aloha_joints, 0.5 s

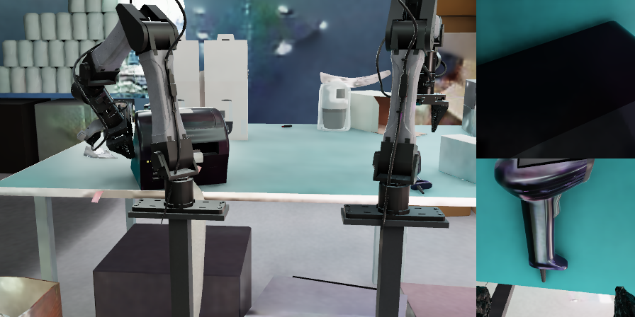R joints -20 104 94 -80 0 -27, 315 -341 151, -1 1 -100, 12 -99 -1, 72. L joints 50 102 71 -49 35 -57, 297 434 96, 52 -27 -81, 85 30 44, 94. Camera -1106 -31 369, 97 11 -21, 12 -99 -1
[0.880, 1.782, 1.232, -0.863, 0.603, -0.987, 1.00, -0.347, 1.821, 1.642, -1.400, -0.004, -0.477, 0.76]

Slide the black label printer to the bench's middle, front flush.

[0.818, 1.764, 1.227, -0.956, 0.701, -0.958, 1.00, -0.347, 1.821, 1.642, -1.400, -0.004, -0.477, 0.77]
